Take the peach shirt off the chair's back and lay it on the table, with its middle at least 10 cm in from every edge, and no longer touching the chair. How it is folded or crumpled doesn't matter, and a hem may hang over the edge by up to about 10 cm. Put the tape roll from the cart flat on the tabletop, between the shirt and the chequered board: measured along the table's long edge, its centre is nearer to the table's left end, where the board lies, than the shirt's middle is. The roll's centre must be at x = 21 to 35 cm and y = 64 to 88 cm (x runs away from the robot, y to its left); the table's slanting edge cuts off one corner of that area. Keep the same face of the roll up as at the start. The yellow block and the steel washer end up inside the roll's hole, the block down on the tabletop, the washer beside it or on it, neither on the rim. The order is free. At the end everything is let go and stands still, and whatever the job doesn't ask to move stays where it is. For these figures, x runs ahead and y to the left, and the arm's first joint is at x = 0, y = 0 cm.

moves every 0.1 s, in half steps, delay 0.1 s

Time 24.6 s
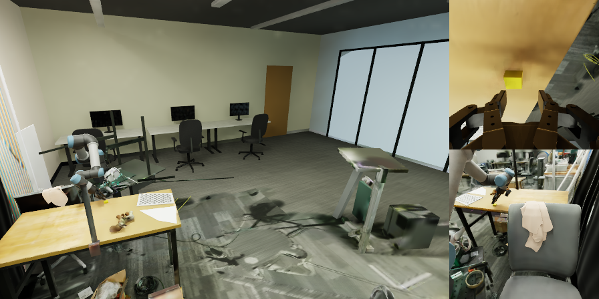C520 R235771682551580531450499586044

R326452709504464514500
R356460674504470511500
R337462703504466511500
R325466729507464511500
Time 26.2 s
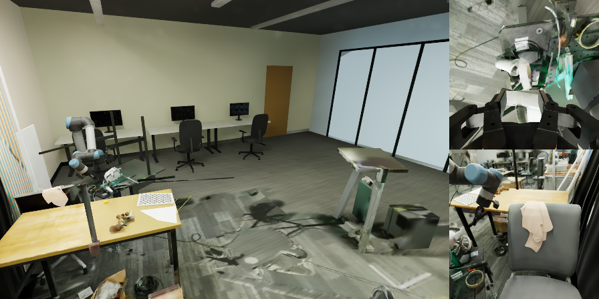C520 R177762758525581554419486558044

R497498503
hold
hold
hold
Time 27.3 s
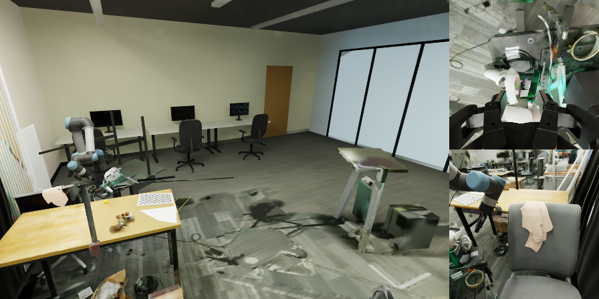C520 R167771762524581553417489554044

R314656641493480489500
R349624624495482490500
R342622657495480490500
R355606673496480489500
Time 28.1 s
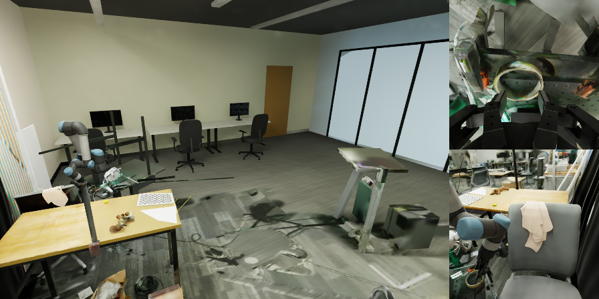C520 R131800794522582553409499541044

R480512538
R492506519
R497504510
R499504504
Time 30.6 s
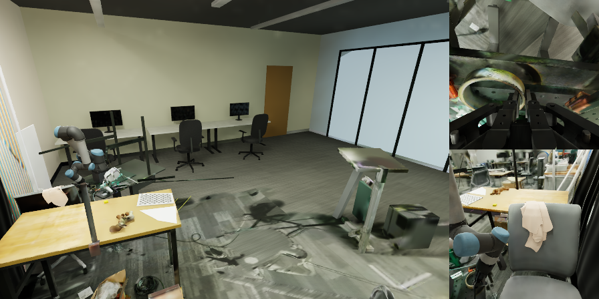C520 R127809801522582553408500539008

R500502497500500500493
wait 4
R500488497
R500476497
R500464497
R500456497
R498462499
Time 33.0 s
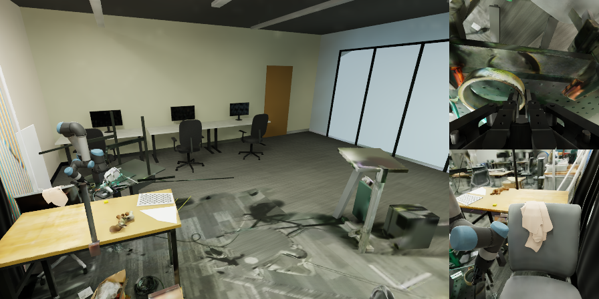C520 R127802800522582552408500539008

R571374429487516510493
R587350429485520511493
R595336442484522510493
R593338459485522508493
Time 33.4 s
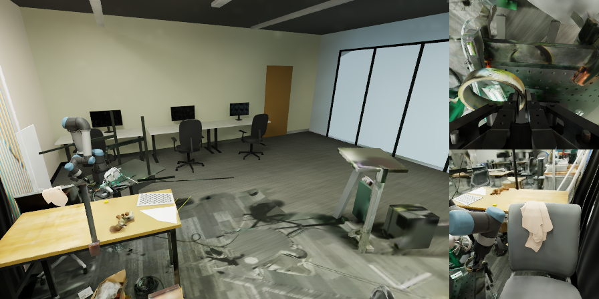C520 R134789793522586547411498545008

R585356475488520505493
R566386488490514502493
R545424494494510500493
R527454496496506499493
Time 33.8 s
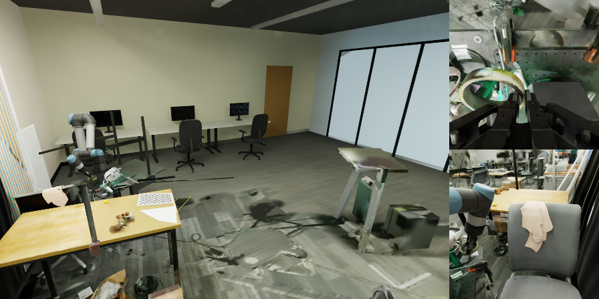C520 R144771789523589541415498552008

R517476496
R510488495
R507492495
R504496495
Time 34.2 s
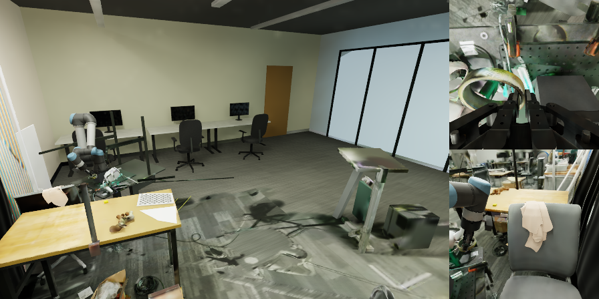C520 R146767789524589539416499554008

R504496495
R503498497
hold
hold
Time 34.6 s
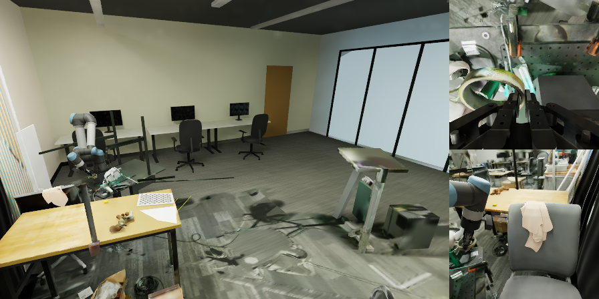C520 R146767789524589539416499554008

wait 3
R505498491
R517492465500502500493
R540482426500508500493
R566470377498514499493
R596462329498520499493
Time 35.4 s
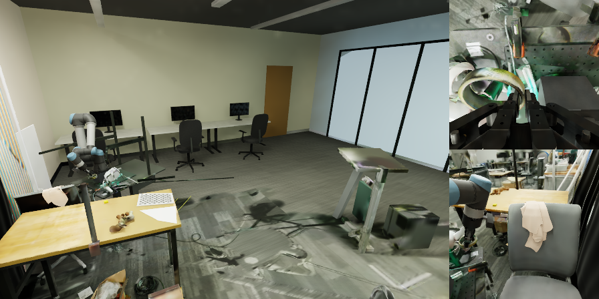C520 R148766785525589538416499555008

R627458287500524497493
R607468323500520497493
R629470300501522496493
R653478281502524494493
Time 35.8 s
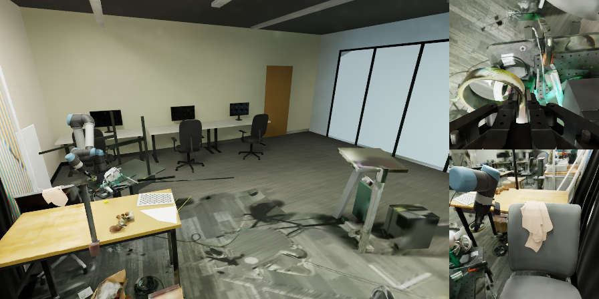C520 R160761763528589536422500562008

R626484321501520496493
R654492298502524494493
R676502285505526494493
R645506327505522494493
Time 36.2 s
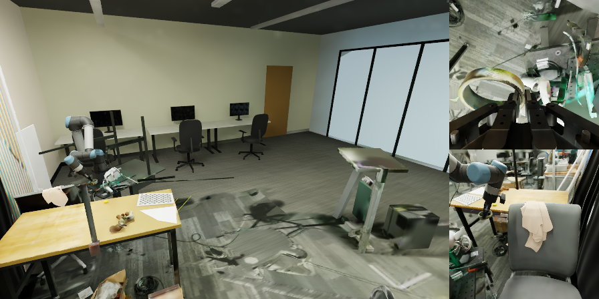C520 R177759740534588533428501569008

R668516312506524492493
R684528310506524492493
R649526351505520494493
R662536347506520492493
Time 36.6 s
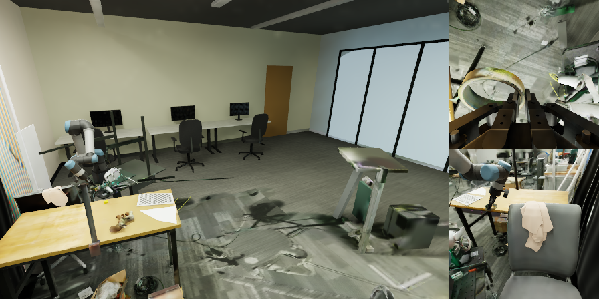C520 R197760717539586532435502576008

R666544355508520494493
R672552360509520492493
R666556374509518492493
R645552395509516492493
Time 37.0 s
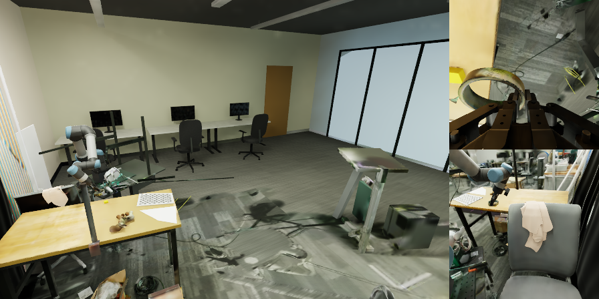C520 R216764699544584531442501581008

R609544425507512495493
R572530453505508497493
R541520474504504498493
R522512487
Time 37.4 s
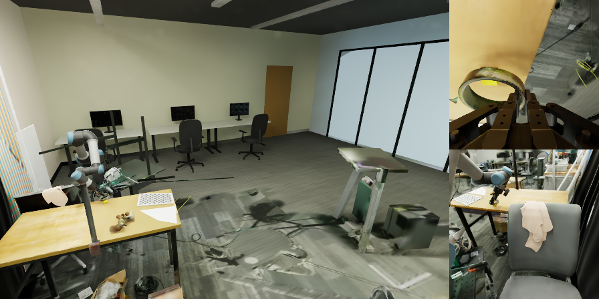C520 R231769689548582530446500584008

R510508495
R504506498
R501506498
R500506500
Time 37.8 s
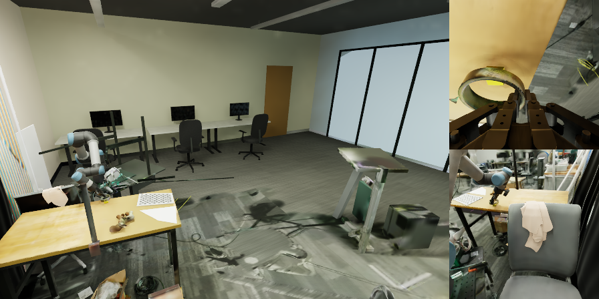C520 R233769687549582531446500584008

R500504500
hold
hold
hold
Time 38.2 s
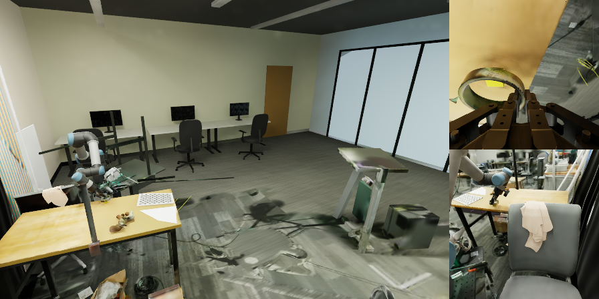C520 R233770687549582531446500584008

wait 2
R500510500
R500520500
R500528500
R499528502
R499530502
R497530503
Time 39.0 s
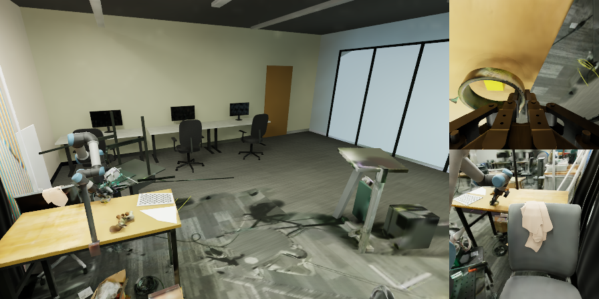C520 R233772687549582531446500584008

R497524503
R497522503
R497518503
R497514503500500500514
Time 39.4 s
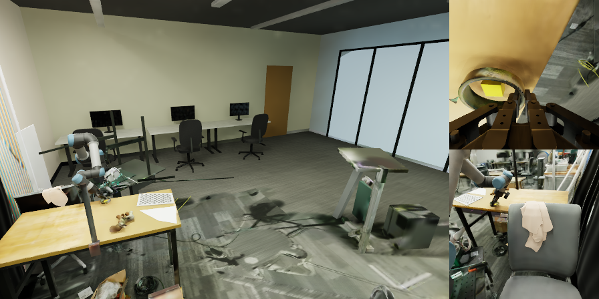C520 R233775687549582531446500584008

R497512503500500500512
R497508503500500500512
R497506503500500500512
R497506503500500500505
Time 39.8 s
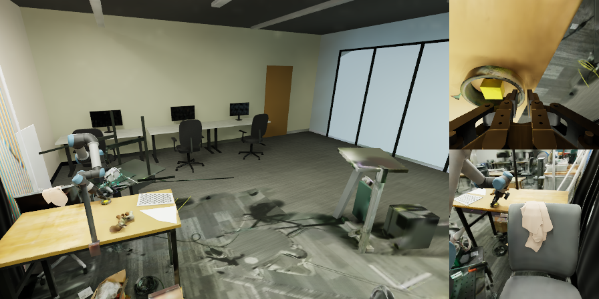C520 R233776687549582531446500584017

R497506503
R497504503
R499504502
hold
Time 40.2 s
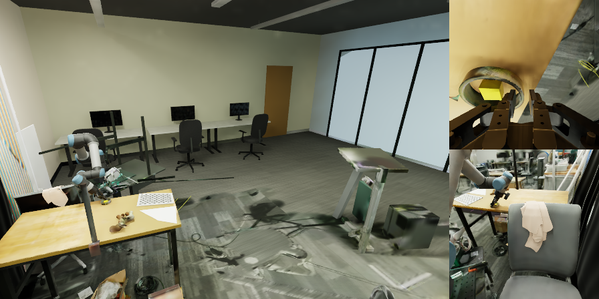C520 R233776687549582531446500584020

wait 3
R500486500
R500474500
R500462500
R501454498500500500506
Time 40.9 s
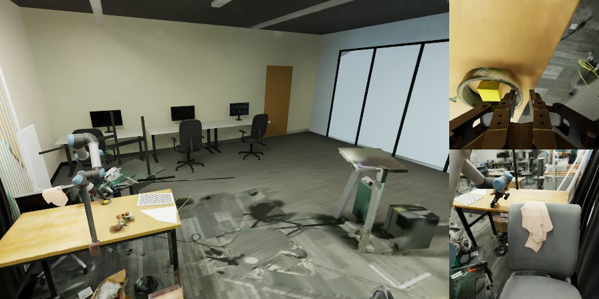C520 R233776688549582531446500584020

R501448498500500500506
R501456496498500499506
R502464494497500500506
R502474494
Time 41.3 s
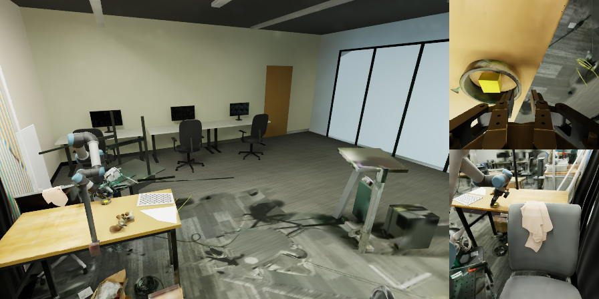C520 R232773688548582532446499584025

R502480494
R504484495
R504484495
R504486495
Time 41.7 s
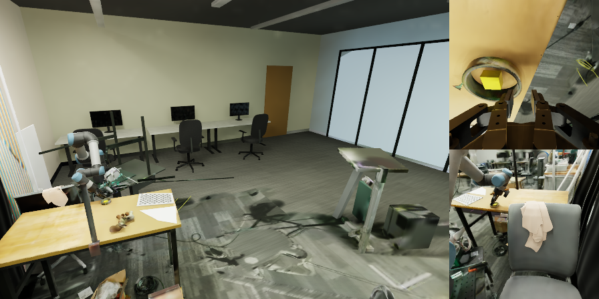C520 R232771688548582531446499584025

R503490497
R503494497
hold
hold
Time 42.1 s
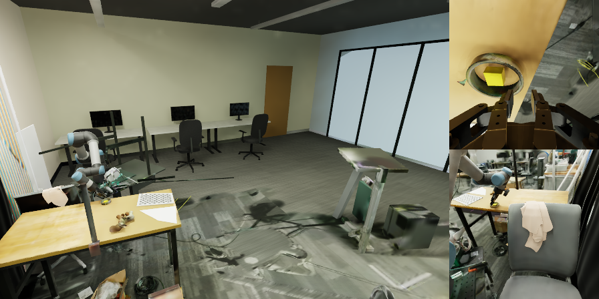C520 R233769687548582530446500584025

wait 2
R499504502
R499504502
R499504502
R499504502
R499504502
hold
R496502505
R485500514497502500500
R470498529493506502500
R448492548487508502500
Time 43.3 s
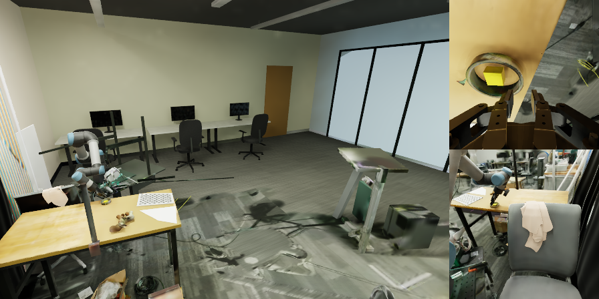C520 R232770688548582530447500585025

R429486568482512503500
R406480588478514505500
R389478608473516504500
R375476625471518504500
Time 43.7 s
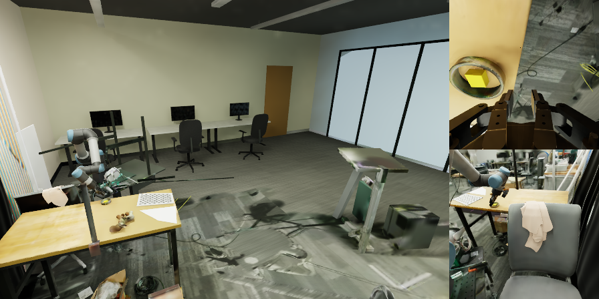C520 R225769695548584523450505586025

R365476637471520504500
R361476644469522502500
R361476647469522502500
R367478644472522502500
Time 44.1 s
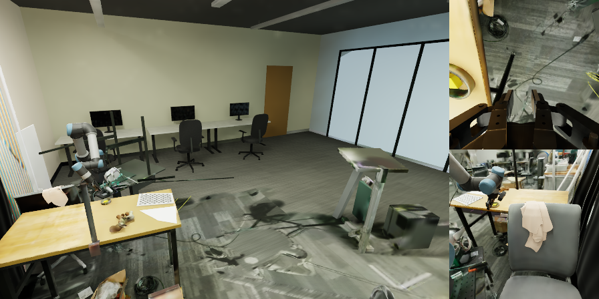C520 R210767711548587509456515589025

R380482631475520502500
R397484612479518500500
R423488584484512500500
R448492555489508501500
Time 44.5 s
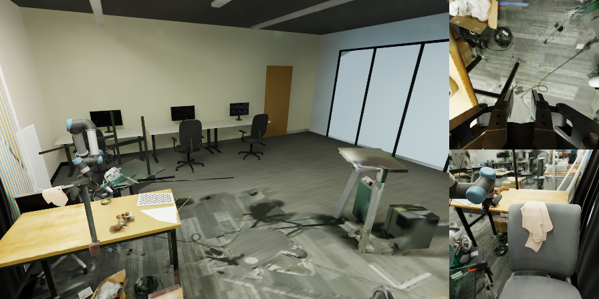C520 R196765727548588496463524590025

R467494532494506500500
R481496516
R489496507
R493496502
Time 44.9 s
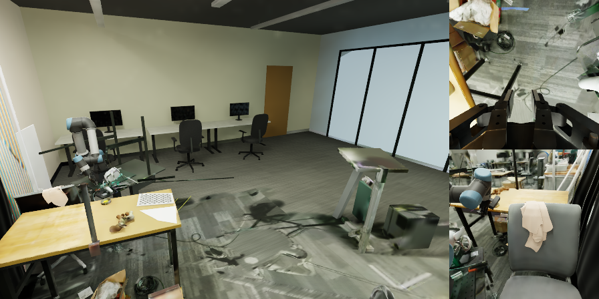C520 R192764732547588492465527590025

R494496500
R496496499
hold
hold
